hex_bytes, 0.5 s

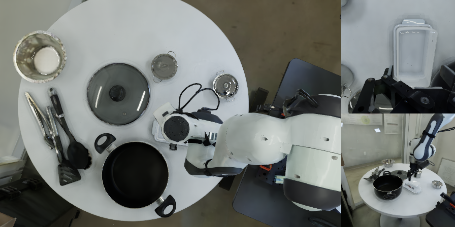R 9 1289 3, 0 100 -1, -16 -1 -99, 88. Camera 1393, -1 100 5, 100 1 0

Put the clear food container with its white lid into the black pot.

80080B810800800800008
